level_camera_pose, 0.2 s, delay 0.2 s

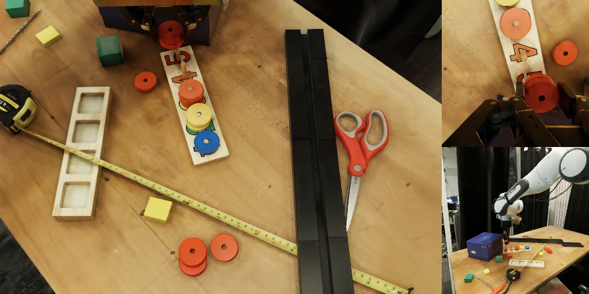R -82 481 436, 0 100 -1, -100 0 -2, 36. Camera 568, -2 89 46, 100 2 0
R479620359500600499400500498036

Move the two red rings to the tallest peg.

R480622360500600499400500498000
